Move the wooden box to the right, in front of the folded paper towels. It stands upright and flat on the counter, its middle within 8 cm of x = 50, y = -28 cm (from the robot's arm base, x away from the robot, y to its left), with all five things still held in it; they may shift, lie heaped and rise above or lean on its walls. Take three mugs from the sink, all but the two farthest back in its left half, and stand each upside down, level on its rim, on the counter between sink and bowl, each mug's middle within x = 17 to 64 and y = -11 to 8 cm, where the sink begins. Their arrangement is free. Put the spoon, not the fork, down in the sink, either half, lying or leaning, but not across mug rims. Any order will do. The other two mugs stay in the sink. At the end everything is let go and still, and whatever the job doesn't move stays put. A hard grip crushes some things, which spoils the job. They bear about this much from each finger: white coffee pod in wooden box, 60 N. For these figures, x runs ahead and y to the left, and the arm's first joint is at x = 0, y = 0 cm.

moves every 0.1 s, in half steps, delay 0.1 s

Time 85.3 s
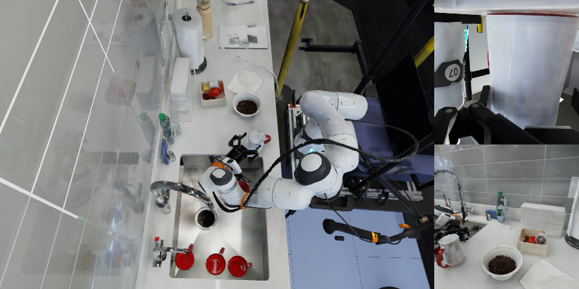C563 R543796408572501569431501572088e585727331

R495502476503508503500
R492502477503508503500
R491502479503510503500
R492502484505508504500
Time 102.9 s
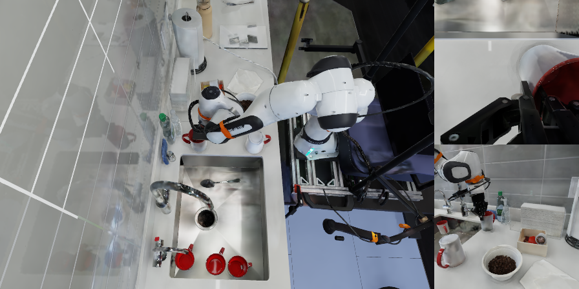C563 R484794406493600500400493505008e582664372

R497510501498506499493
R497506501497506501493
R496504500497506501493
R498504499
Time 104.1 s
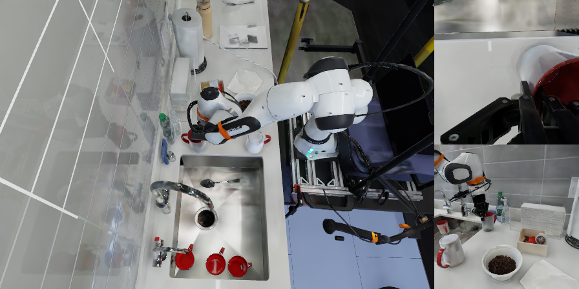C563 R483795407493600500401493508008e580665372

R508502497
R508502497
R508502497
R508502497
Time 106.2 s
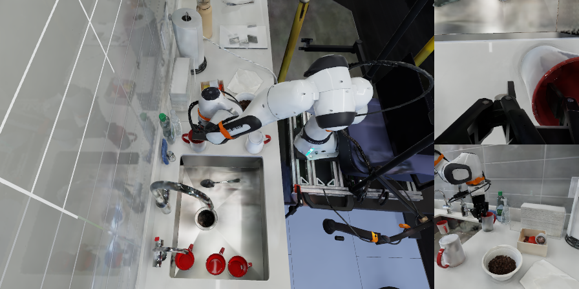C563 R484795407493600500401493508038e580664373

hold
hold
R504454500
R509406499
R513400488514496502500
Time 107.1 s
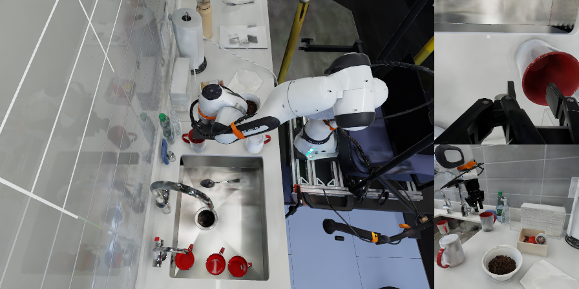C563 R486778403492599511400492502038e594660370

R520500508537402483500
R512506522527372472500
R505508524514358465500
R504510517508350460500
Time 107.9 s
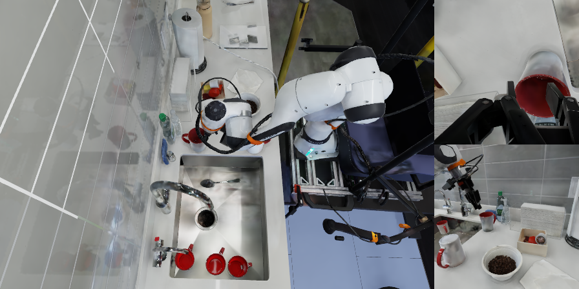C563 R488775405493594533468529410038e597657376

R504522476497342454500
R504520476497342454500
R504520474498342452500
R506520474500342452500
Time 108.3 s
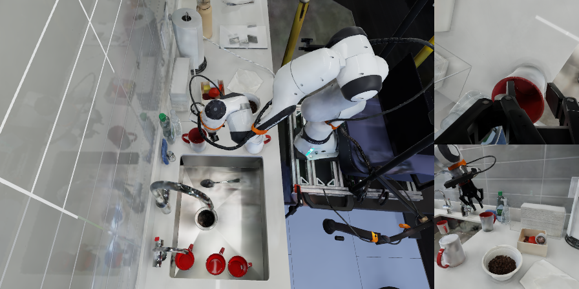C563 R488775406492594532547532418038e595652391

R507518473501342451500
R508516471513382462540e472500599
R508514471528422475540
R504518463536452487540
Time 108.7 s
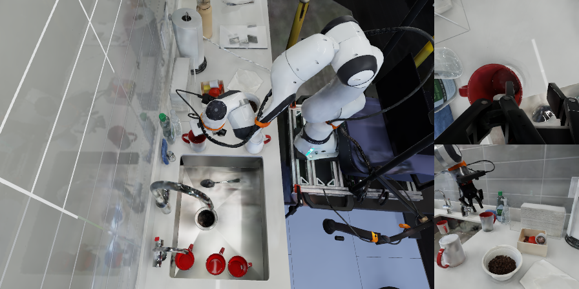C563 R489776406491593535593520469045e592651403

R500522457536468491539
R497530454536474495530
R496536457536478495522
R495542459536480495513
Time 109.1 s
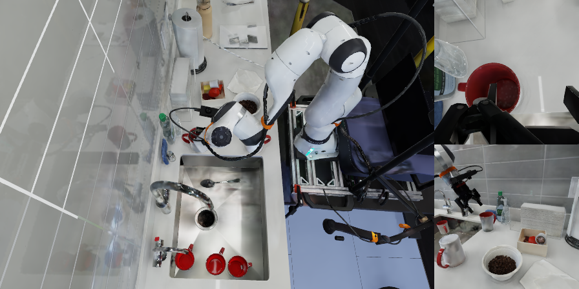C563 R489776405486581557597522492079e584653413

R496546462539480494505
R496550462540480493500
R499554461540480493500
R499556461540480493500
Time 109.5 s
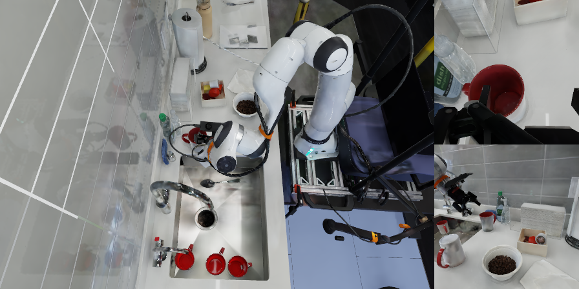C563 R488778403480564574597523506088e572660414

R500556463541480491500
R501556466541480491500
R502556468542482491500
R501562470543482490500
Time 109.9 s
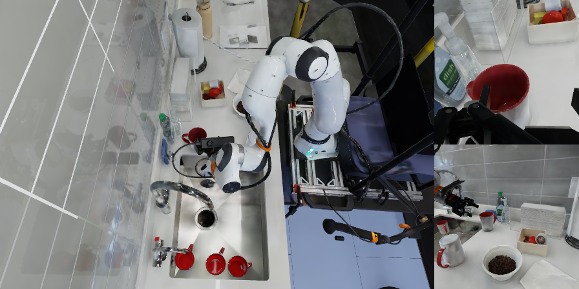C563 R486781401472543586596520521088e559669410

R501566470545482490500
R495586470541484489500
R492598473537486489500
R493602475531488489500
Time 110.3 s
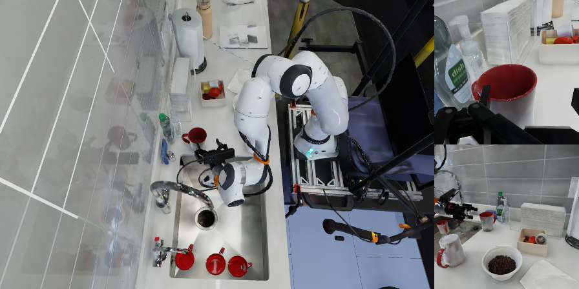C563 R484785399464520591593514533088e548680402

R499586480519494490500e456582454
R502576484515496489500e467570459
R502564486513496490500
R502558486513494490500
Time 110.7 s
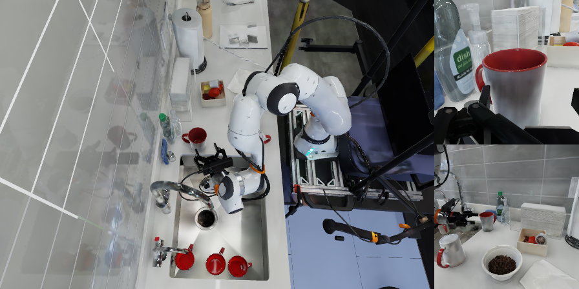C563 R482794398461508592592509538088e542692394

R503558486511494489500
R507558488510496487500
R509558489508496486500
R512556487508496486500
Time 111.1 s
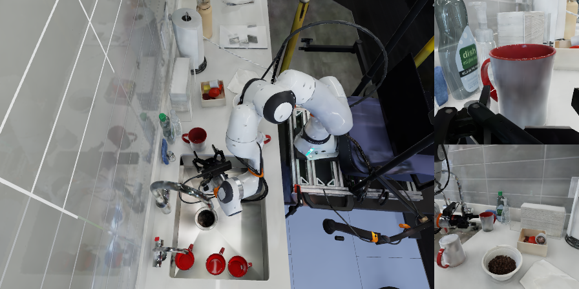C563 R480797397459501591591508541088e540697391

R512554487508496486500
R512552487508496486500
R513546488506498485500
R515542491504498484500
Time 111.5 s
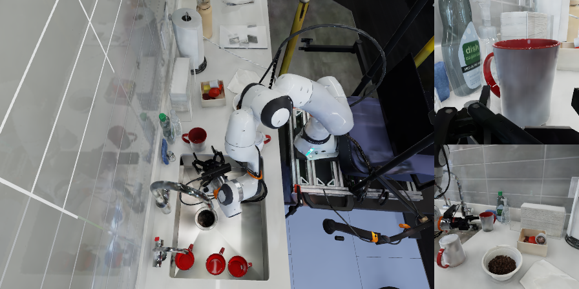C563 R479800397457497590590507543088e538701389

R516538492502500486500
R516534492500500485500
R516534492500500485500
R519534490501498483500
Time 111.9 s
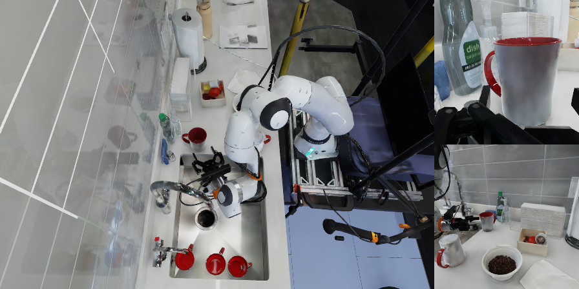C563 R478801397458496590590506543088e538703388

R516532492500498485500
R514526493498500488500
R508516497497500492500
R503506499
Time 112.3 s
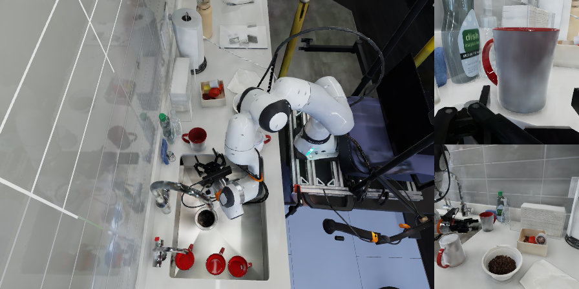C563 R480805396456498590590501544088e538705388

hold
R501496503
R501494503
R501494503
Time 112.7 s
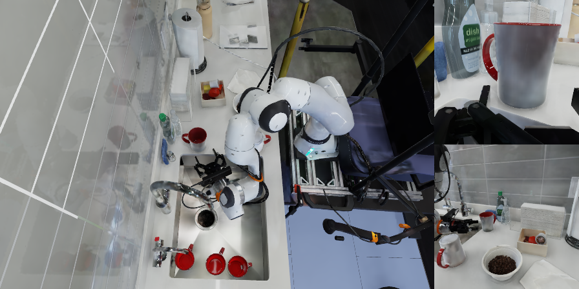C563 R480806395456499590590500544088e537705388

R501494503
R503494503
R503496503
R504498502
hold
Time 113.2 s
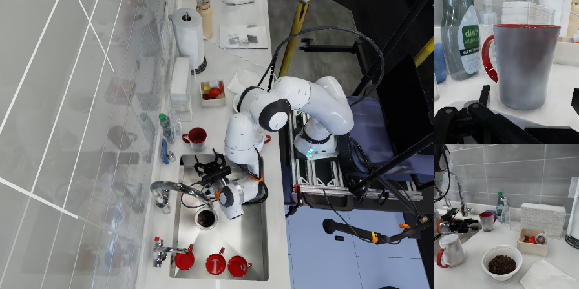C563 R480805396457500590590500543088e538704388

hold
hold
hold
hold
hold
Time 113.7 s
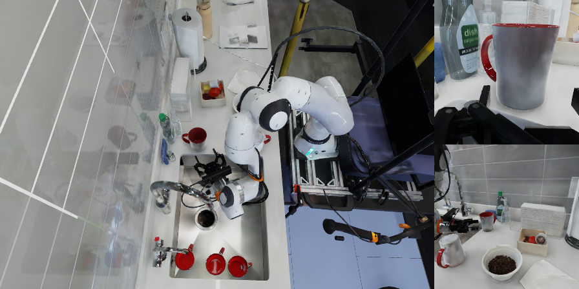C563 R481805396457500590590500543088e538704388

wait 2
R489498526
R480498550
R470500568
R460500577
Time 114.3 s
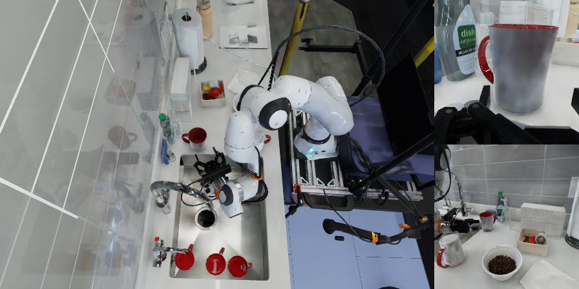C563 R480805399458500591591500542088e537703390

R456498575
R457498569502494501500
R460498555502492501500
R465498544504492500500
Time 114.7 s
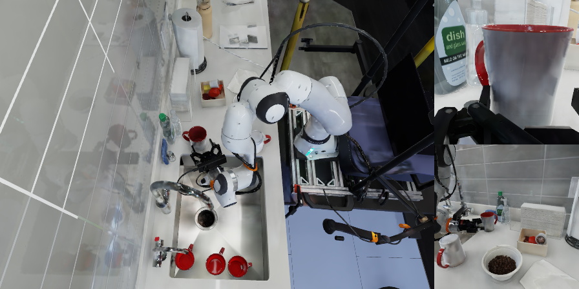C563 R476805410460501592592501540088e537701396

R474498526504492500500
R480498511504492500500
R484500502503492499460
R486500498503494499460
